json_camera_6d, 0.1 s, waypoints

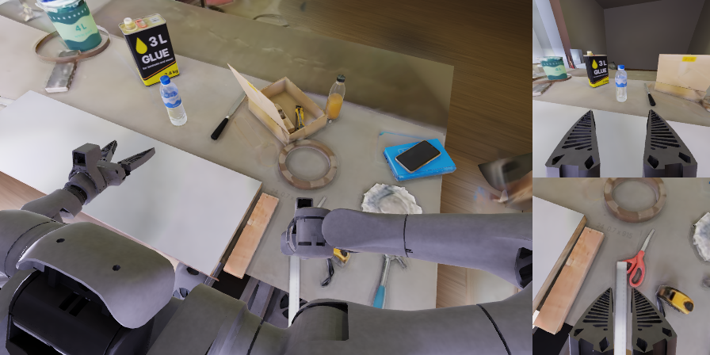R 88 194 818, 2 30 95, 100 5 -3, 43. L -417 -94 890, 21 -55 81, 97 19 -12, 119. Camera 836, 1 -56 -83
{"right": {"position": [0.088, 0.194, 0.818], "rotation": [0.054, -0.953, 0.298, 0.998, 0.047, -0.031], "gripper": 0.043}, "left": {"position": [-0.417, -0.094, 0.890], "rotation": [0.084, -0.811, -0.579, 0.975, 0.187, -0.121], "gripper": 0.119}}

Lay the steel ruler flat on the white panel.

{"right": {"position": [0.088, 0.198, 0.823], "rotation": [0.057, -0.954, 0.295, 0.998, 0.050, -0.032], "gripper": 0.043}, "left": {"position": [-0.417, -0.094, 0.890], "rotation": [0.082, -0.812, -0.578, 0.975, 0.187, -0.124], "gripper": 0.119}}
